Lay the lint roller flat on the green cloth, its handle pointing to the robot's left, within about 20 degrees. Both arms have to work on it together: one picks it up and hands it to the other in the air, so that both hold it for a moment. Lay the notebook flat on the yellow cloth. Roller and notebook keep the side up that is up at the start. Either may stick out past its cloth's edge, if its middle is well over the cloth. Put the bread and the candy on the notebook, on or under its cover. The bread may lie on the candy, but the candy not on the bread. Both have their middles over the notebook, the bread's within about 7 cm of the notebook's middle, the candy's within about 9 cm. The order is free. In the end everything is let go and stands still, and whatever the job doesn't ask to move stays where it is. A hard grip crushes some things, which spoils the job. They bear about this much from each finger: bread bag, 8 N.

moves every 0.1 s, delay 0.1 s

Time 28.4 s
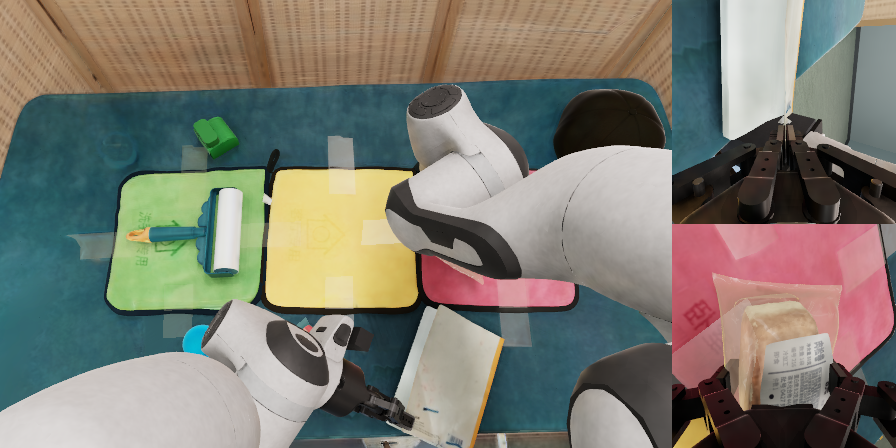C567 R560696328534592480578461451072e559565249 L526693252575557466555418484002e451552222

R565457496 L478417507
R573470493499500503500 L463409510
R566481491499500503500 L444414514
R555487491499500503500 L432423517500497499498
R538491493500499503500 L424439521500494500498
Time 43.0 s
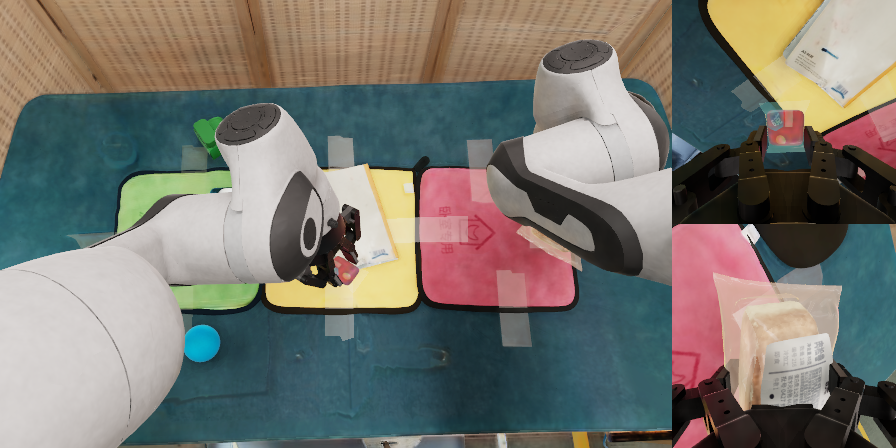C567 R592681328532593480578462451072e566558240 L503678309529595484556497583035e447553228

L538546569498488504490
L530554557498491503490
L519560539499495503490
L511561527500497503490
L507553519501497502490
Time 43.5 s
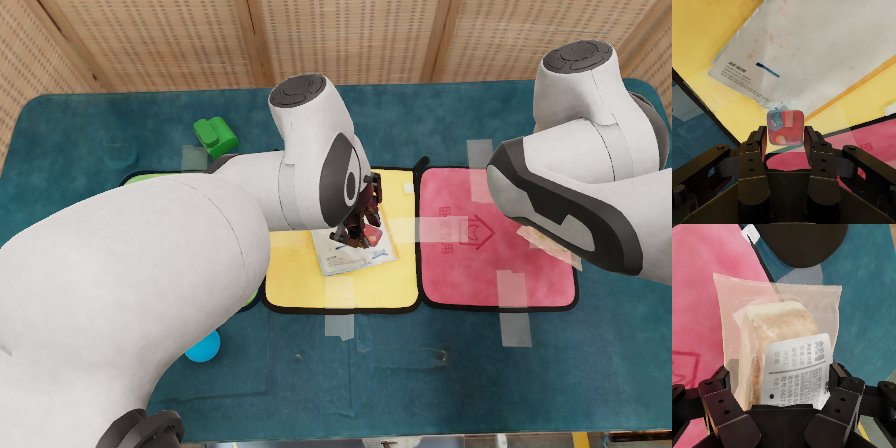C567 R592681328532593480578462451072e566558240 L513693328528595485546501589035e457566246

L507543515
L507528513
L508517512
L508510511
L507507511
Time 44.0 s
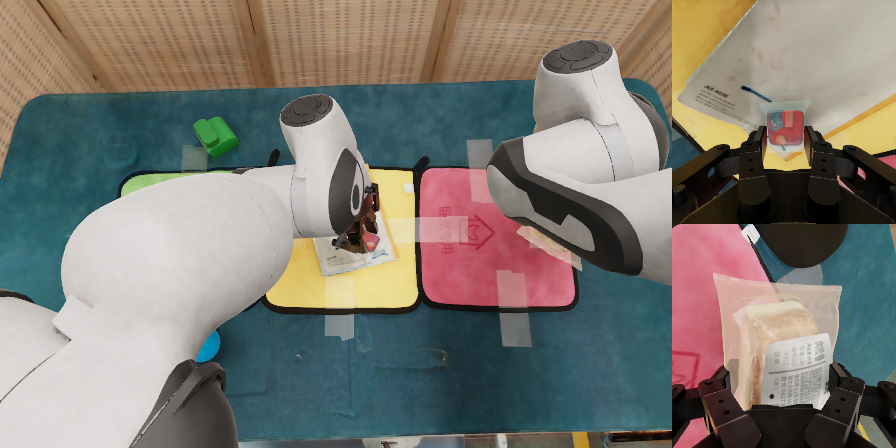C567 R592681328532593480578462451072e566558240 L513702329527595485544502590035e459572251

L507508510
L506508509
L505509507
L503508505
L501505504
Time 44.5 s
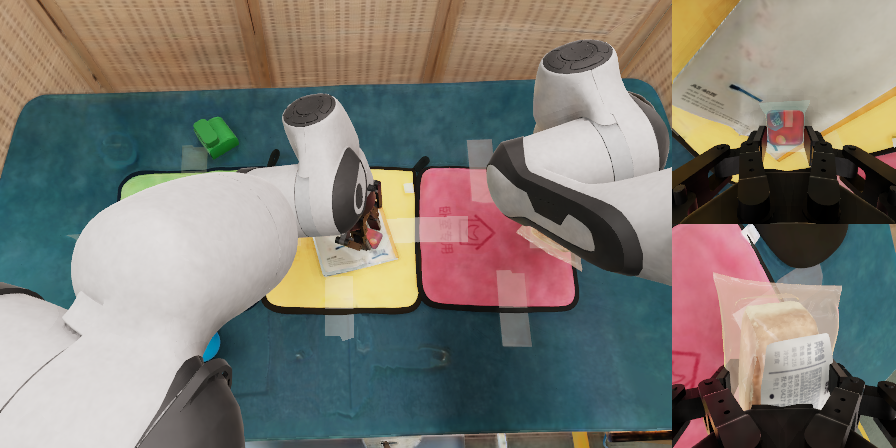C567 R592681328532593480578462451072e566558240 L514704331528595486544500590035e460573252

L500502502
L498500501
L498500500
L498500500
L498500500
L498500500
L498500500
L498500499
L498500499
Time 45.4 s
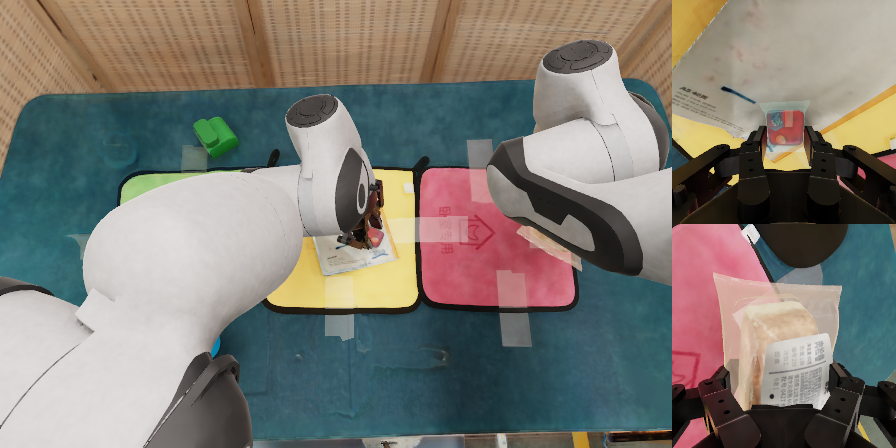C567 R592681328532593480578462451072e566558240 L515704332528595487544500590035e461574253

L498500499
L498500499
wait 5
L499500499500500500540
L499500499500500500540
L499500498499500500540
L501499498500500500540
L504498499500500499533
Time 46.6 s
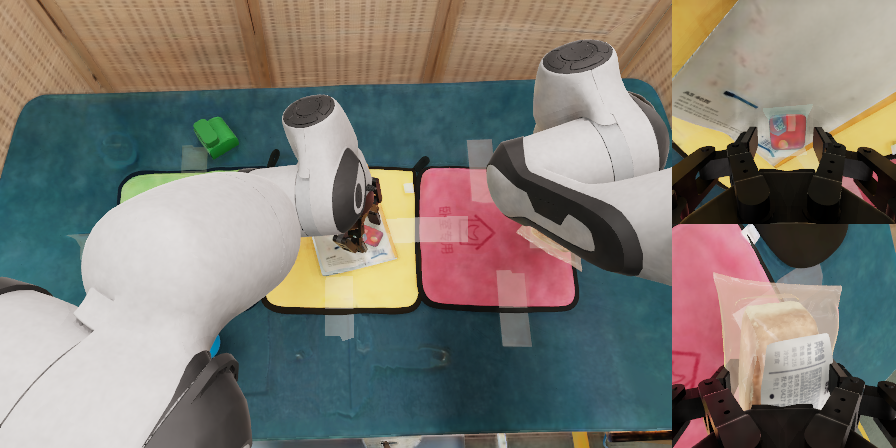C567 R592681328532593480578462451072e566558240 L513705332527595487544500590057e461574253

L505497499500501499524
L501487500500500499515
L498477502500500499506
R489499504500494500500 L491458505
R478497507500488500500 L483441507
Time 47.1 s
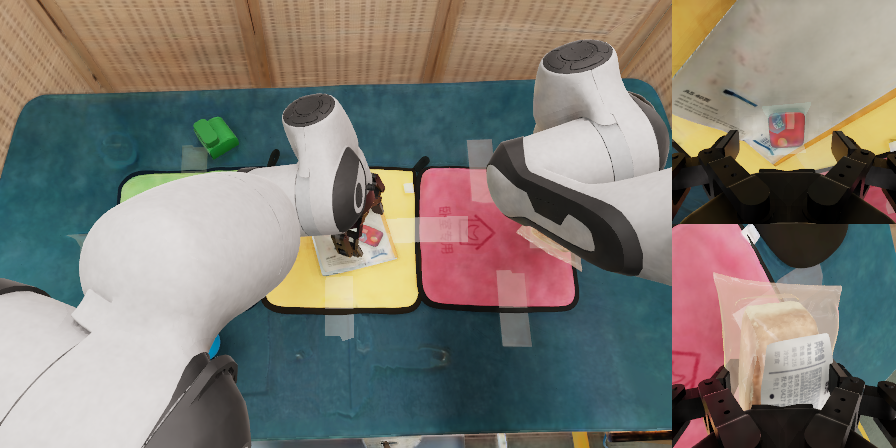C567 R592681328532593480579462451072e565558240 L514702332528595487544499590085e459572251

R455495514500476500500 L464438506499500501500
R438493518500466501500 L447442504
R423492522500457501500 L427460499500501504500
R416492523501453502500 L413477493500501505500
R415494521501451502500 L406490488500501506500
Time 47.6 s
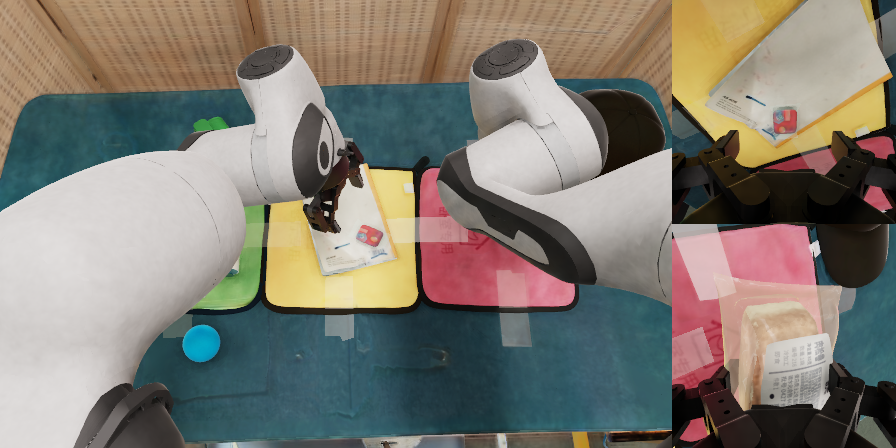C567 R569680336538592493591461485072e560558240 L497684337528595489543498590085e452564245

R416496520501450502500 L406495485500501506500
R418500519501449501500 L408494484500502506500
R419504520500449501500 L410492485501502506500
R419512521500450501500 L411491486501502505500
R418520522499450502500 L411490487501501505500
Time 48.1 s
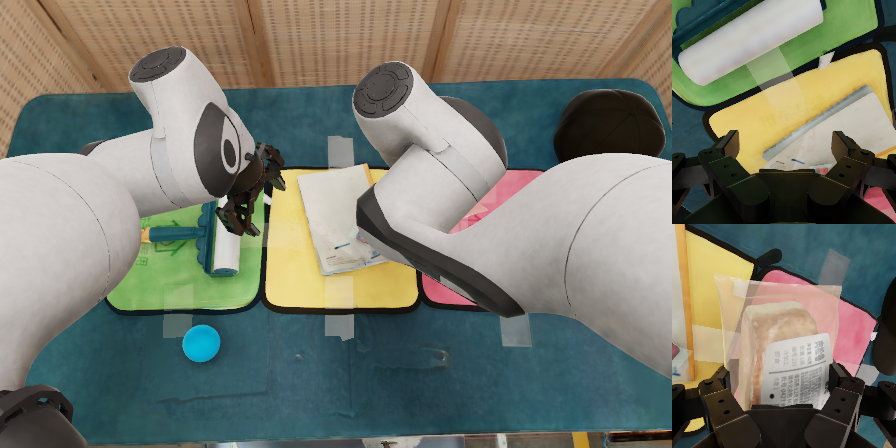C567 R536679343536592517583461541072e554559241 L463684334523597490543499590085e443559241

R420526524499452502500 L411491488501501505500
R421529527499453502500 L412491488501501505500
R434532526499461502500 L415492488501502505500
R445535524499467502500 L419492489501502505500
R465540518499479502500 L429493489501502505500
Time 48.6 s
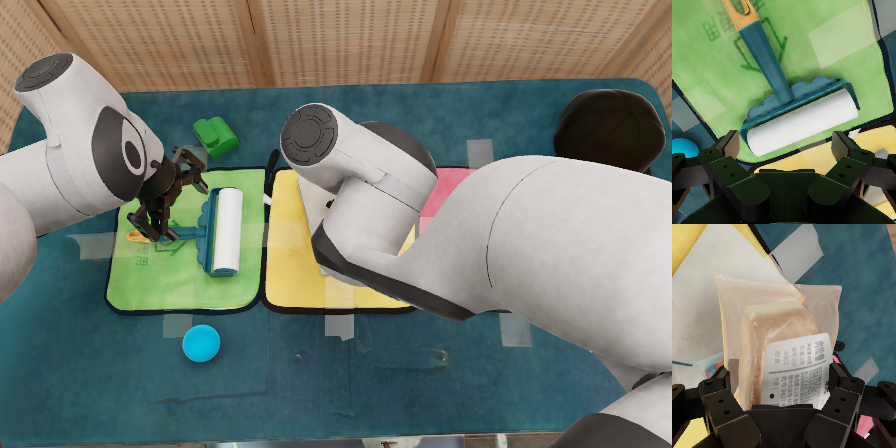C567 R509687349523592531551461577072e550565248 L431683332518598493543499590085e436557238

R480544513500487503500 L439493490500502504500
R490541510500492503500 L454494491500502504500
R495536508501495503500 L465494492499502503500
R497523508501497502500 L479494494499501503500
R495511507502499502500 L488495495
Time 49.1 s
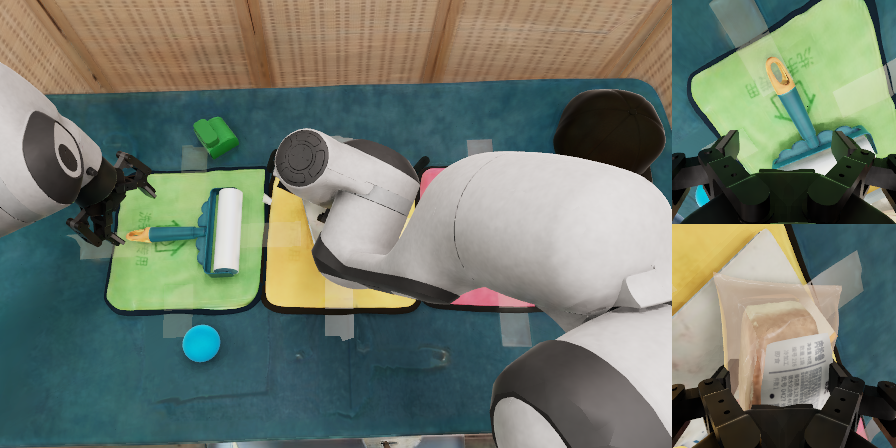C567 R506702351519593532542463583072e548572256 L413683330516599494543498590085e432556237

R494503506502499503500 L494495495
R494500505502499503500 L495495496
R495500504502499503500 L495495496
R496501503502499503500 L495495496
R497501502 L496495496
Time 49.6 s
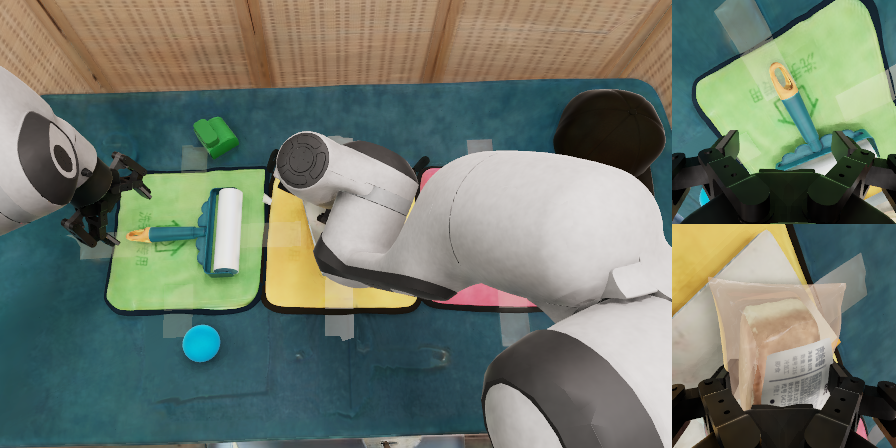C567 R505702352518593533542463583072e548574257 L412682330515599494544499590085e431556237

R498501501 L498496496
L499497497
L500499498
hold
L501501499
